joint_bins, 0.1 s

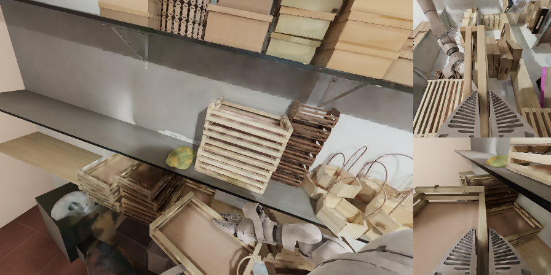R joints -109 -38 31 -116 31 -9 31, 391 -358 311, 75 38 -54, 45 -89 0, 25. L joints 49 29 48 -76 96 -36 45, 282 -166 290, 12 -99 3, 2 -3 -100, 20. Base. Head -29 31. Camera 61 -2 925, 74 -48 -46, -44 -87 20

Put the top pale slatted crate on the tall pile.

128 128 128 128 128 128 128 85 128 128 128 128 128 128 128 0 128 128 128 128 128
